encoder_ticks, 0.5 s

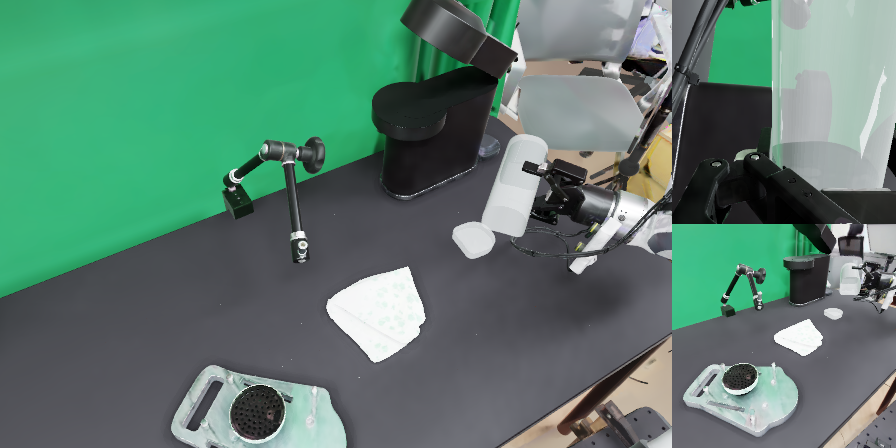R joints -59 52 5 -96 85 87 -62, 569 -330 177, 75 65 6, -9 3 100, 77. Camera 79 272 871, 59 -27 -76, -42 -91 0
1378,2640,2105,961,3012,3036,1338,77

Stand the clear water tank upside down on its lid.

1384,2631,2116,980,2976,3013,1039,36
